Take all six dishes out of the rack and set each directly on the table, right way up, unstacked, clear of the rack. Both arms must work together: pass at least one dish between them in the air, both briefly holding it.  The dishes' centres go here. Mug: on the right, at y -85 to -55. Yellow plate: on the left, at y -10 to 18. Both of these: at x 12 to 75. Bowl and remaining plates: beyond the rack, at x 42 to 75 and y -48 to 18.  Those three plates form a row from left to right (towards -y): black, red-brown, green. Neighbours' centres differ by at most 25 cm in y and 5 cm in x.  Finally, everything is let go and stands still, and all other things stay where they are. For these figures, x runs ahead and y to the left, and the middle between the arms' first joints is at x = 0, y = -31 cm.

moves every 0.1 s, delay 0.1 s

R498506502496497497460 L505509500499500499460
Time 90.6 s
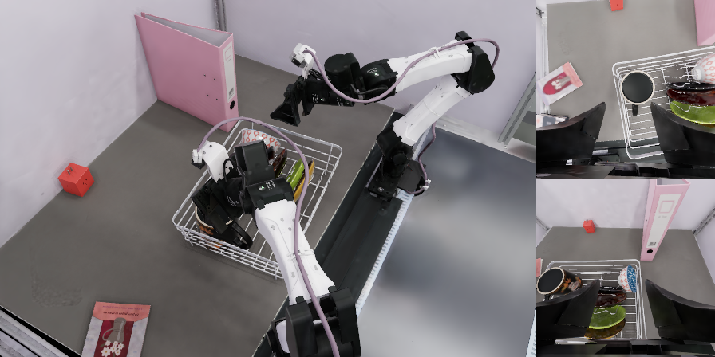C551 R510692466411526538540506591088 L475702395435561545556498583087

R496511504492494493460 L510517499498500498460
R494518505487490489461 L517528499498500497460
R492520505482488487488 L520533499498500496486
R490516499479485487493 L520534498499499496491
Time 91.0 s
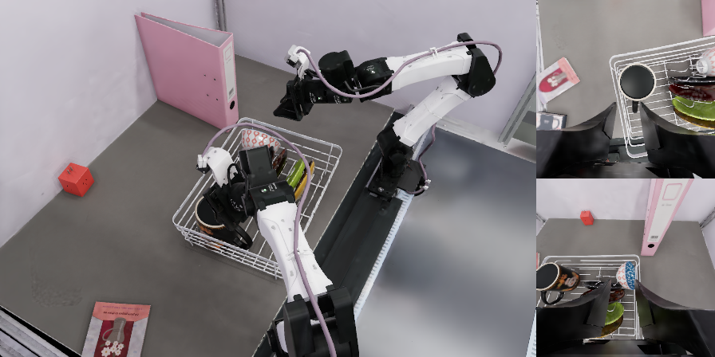C551 R509697469413535533538508592042 L479709394438565544558500581041

R490513495477483488500 L518530499501498497500
R491512492476483489500 L517528500502497498500
R492512492476482489500 L516528501503496499500
R493511492475482489500 L513524501503496499500
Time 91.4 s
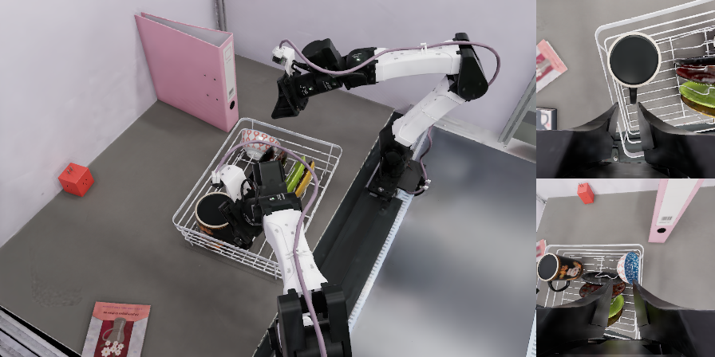C551 R507705472417554517532521592039 L487722392444572541560501580036

R493510492475482490500 L510521501503496500500
R494509493475483491500 L503510503504495501500
R495509493475482492500 L499503504504496502500
R495508494476482494500 L495497505504496502500
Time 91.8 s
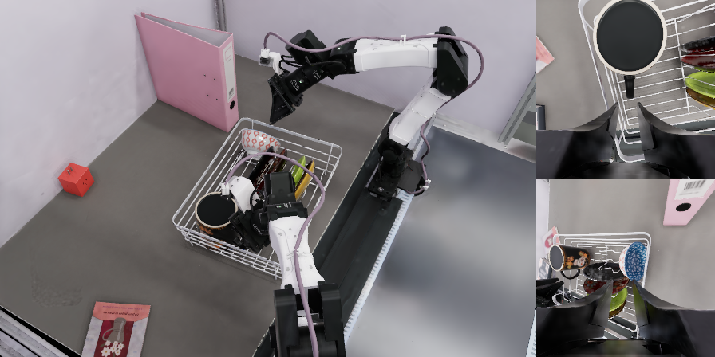C551 R506712474425566494528540587039 L491729391446574541560501580036

R495506495476483495500 L495496504504496503500
R497500493482486498500 L495497503503497503500
R497498493484487499500 L495497503503497503500
R498496494486488501500 L496497503502497502500
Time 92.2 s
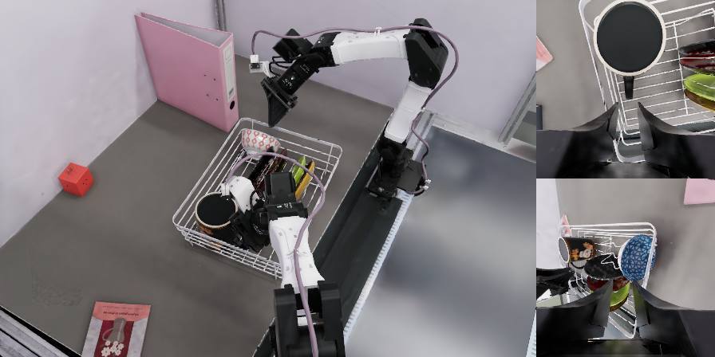C551 R505718474434569472525556579039 L491729392445572541559499581036

R496496497486490501500 L497498502
R497498499487491501500 L498499501
R498497498488492501500
R497496498489492502500
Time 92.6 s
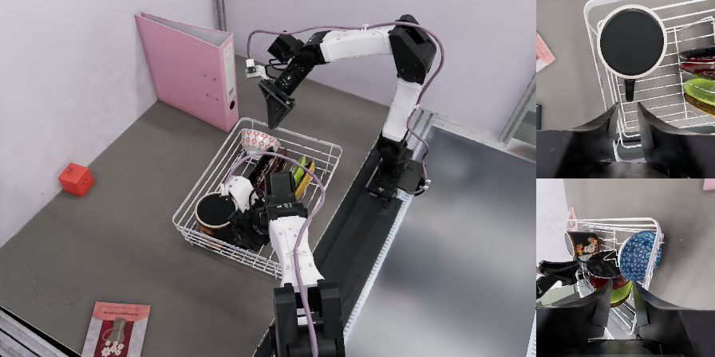C551 R505721474438567459522565573039 L490728392443571541557499582036

R497495499489492502500
R497495499490493502500
R498493498493495502500
R498490497495496503500
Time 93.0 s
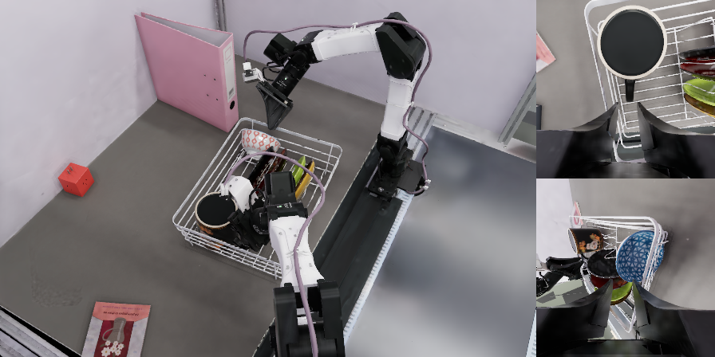C551 R504723475441565451521570568039 L490728392442571541557499582036

R498488497497497504500
R497488498498497504500
R497489498498497504500
R497490499498497504500
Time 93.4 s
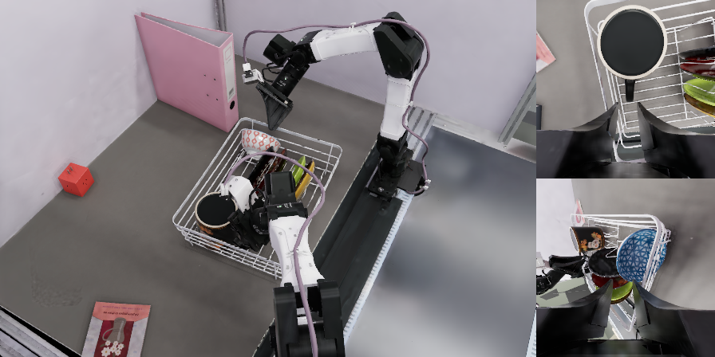C551 R504723474442563449519572567039 L490728392442571541557499582036

R499494499499498502500
R500498499
hold
hold
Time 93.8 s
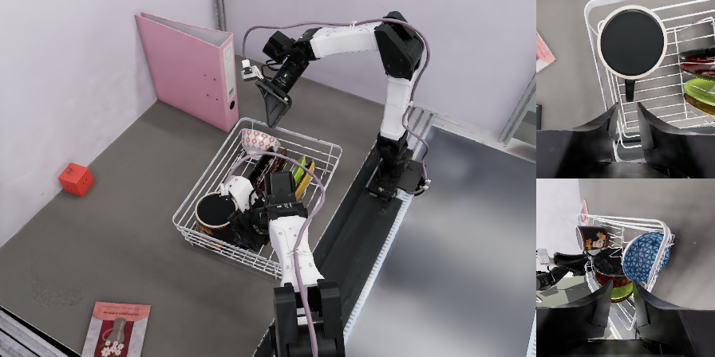C551 R504720474441561447516573566039 L490728392442571541557499582036

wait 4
R495503498500502500500 L497504504501501499500
R491506494500504500500 L494510507
R485511491501504500500 L490516512501502498500
R482516488501505499500 L486522514501502498500
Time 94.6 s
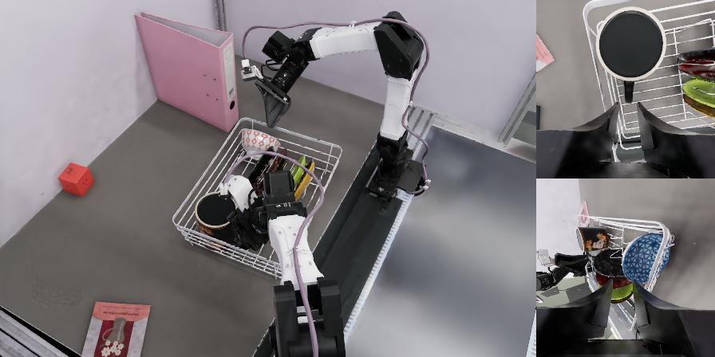C551 R503720474440560447516574566039 L489729393443571541557498582036

R484520486501504498500 L486524513501503498500
R485522489501504498500 L488524511501503499500
R487521493501504498500 L491522509500504500500
R489519495501504499500 L492519508501503500500
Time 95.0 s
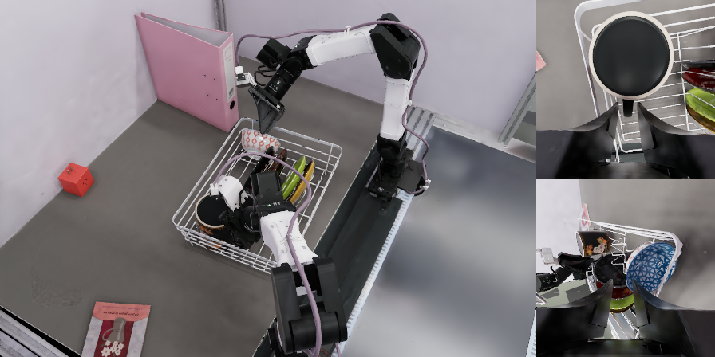C551 R498723470440560447517574565039 L485734397444572541556497583036

R492514496502503499500 L495514505
R496512497502503499500 L498511501
R498509499502503498500 L500508499
R500509499501503498500 L501508497
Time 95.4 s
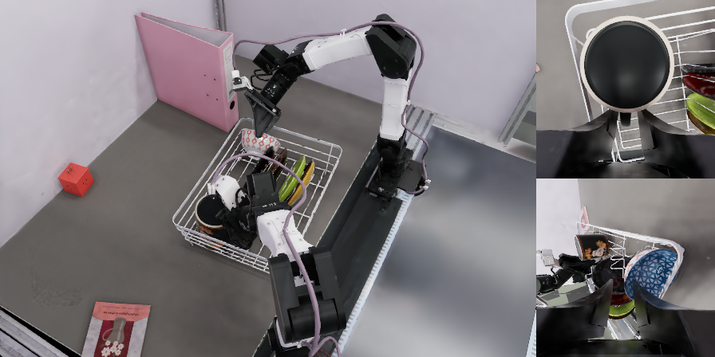C551 R496725469439560448517574565039 L483736400444571542557496582036

R501510499501502498462 L501509496498502499463
R501510499501502498462 L501510495498502499463
R501508499501502498474 L501508496498502499476
R501505497 L502507497499501499482
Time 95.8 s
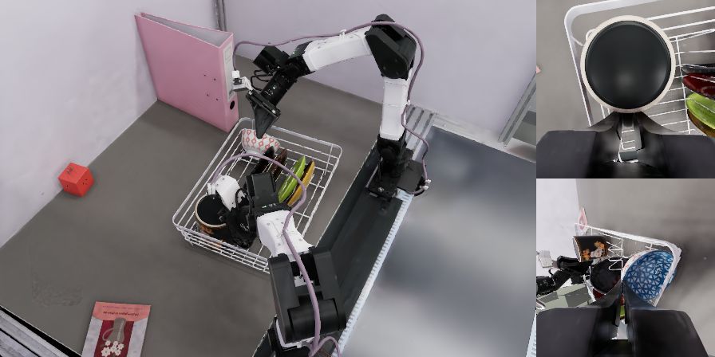C551 R495726469438560449518573566004 L483736400444571543558497582018

R501505497 L502507496499501499482
R501505497 L502507495498501499482
R503502499499500501496 L502503495
R504498500498500503496 L502498495
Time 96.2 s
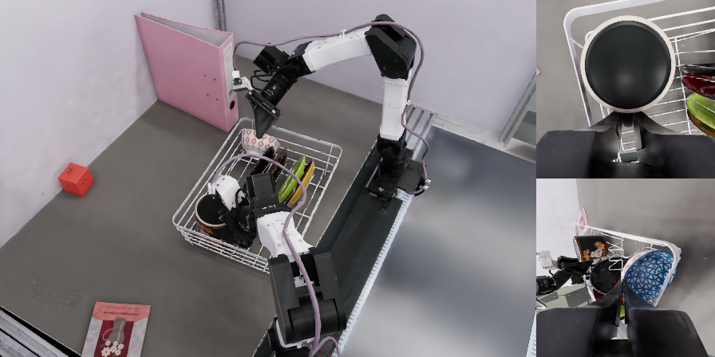C551 R495726469438560449518573566005 L483736400444570544558496581018

R507493502496498508496 L502488495
R510489505494497511497 L502479495
R511477506494497513497 L502465495
R512464505493496514497 L501452497
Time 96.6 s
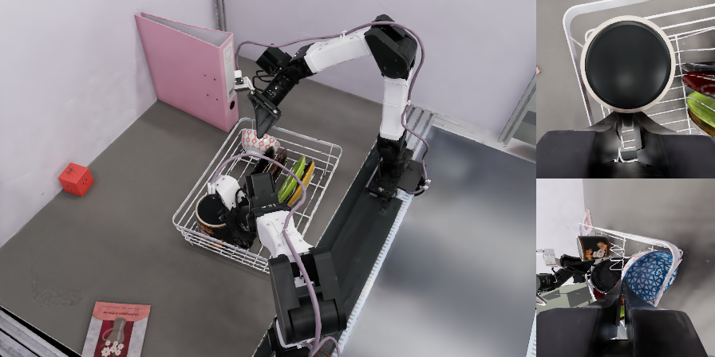C551 R496726470436555447513577563004 L483736399445572542559497581018

R510451503495497512497 L499440500
R507439502497497511497 L495431502504497503490
R506431501499497510497 L492426503507496506490
R503424502500498510497 L490425502508496507490
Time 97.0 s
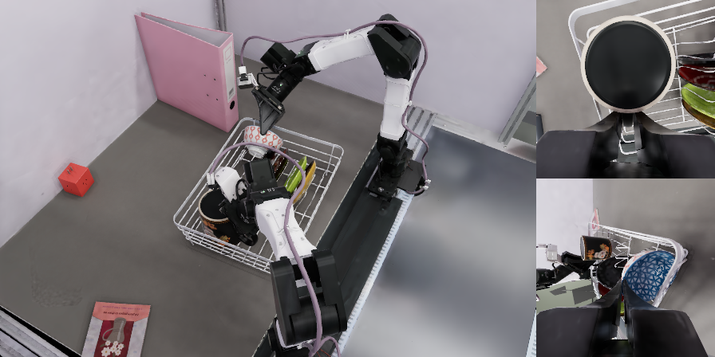C551 R498722470435550443510580558004 L486728398451578539561499579018

R502437504501498509497 L490438502508496507490
R504454501500498508497 L490450503509495507490
R506472499499498505497 L490460504509496508490
R506479498498498505497 L490465505510496508490
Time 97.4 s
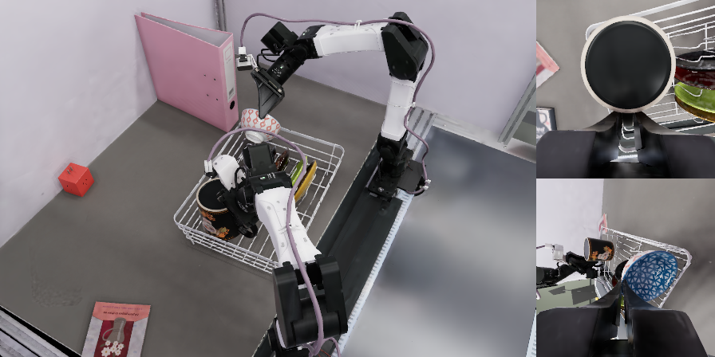C551 R497709471433548444508580560004 L486720397452579537561500579018

R504478499499498506497 L489463508511496508490
R503478500499498507497 L488462511513496508490
R503478499500498507497 L488463511513496508490
R501480499500497507497 L489470510511496507490
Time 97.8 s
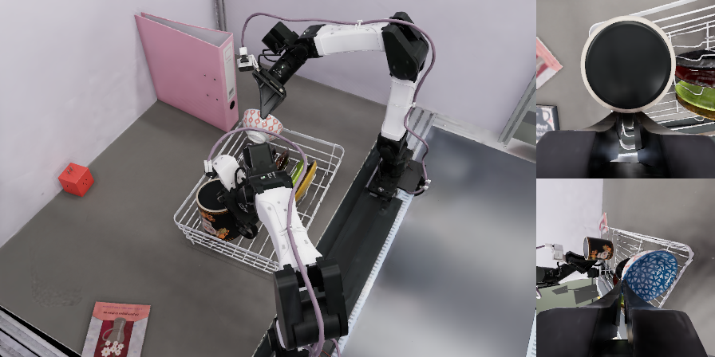C551 R498709471433548443508581559004 L486717396451578538561500579018

R500485498500498505497 L492482507507497505490
R498492499500498503497 L495494506503498503490
L498502505
R499504501 L500504504
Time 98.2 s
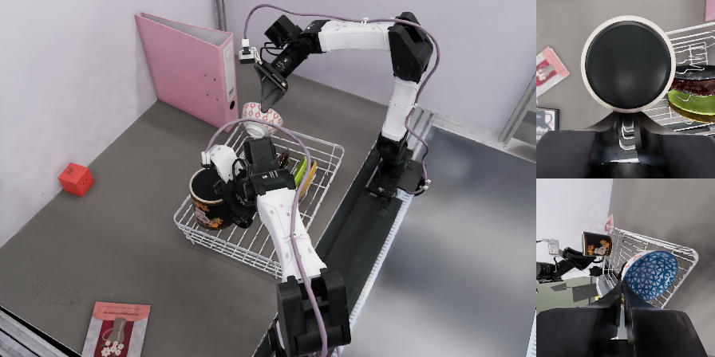C551 R499703471431544442502581559004 L483710398445572542558498581018

R499504501 L500504504
R499504501 L501504503
R499504501 L501505502
R499503501 L501505501
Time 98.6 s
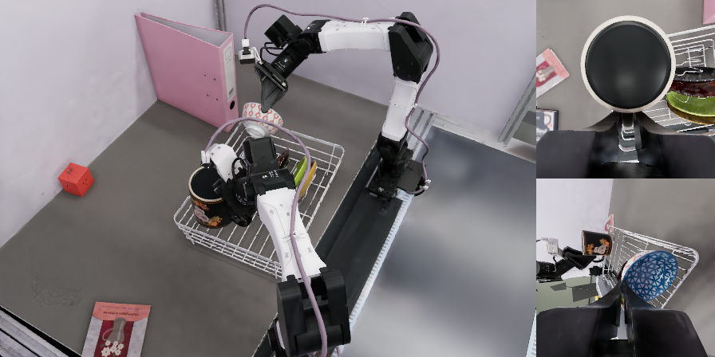C551 R499703471432544442501581559004 L483710398444571543558497581018

R499503501 L501504500
R499503501 L501502500
R499503501 L502502499
R499503501 L502502499
R499503501 L502502499
R499503501 L501502499
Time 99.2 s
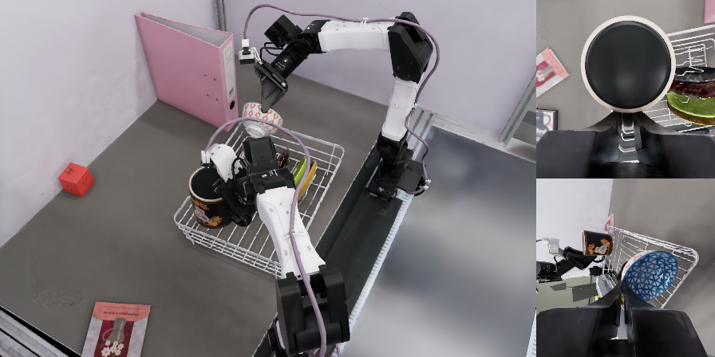C551 R499703471432544442502581559004 L483711399444572542558497581018

R500502501 L501502499
L501502499
L501502499
L501502499
R495493496504498502497 L501499503502500495490
R490486492508495503497 L500496507505500490490
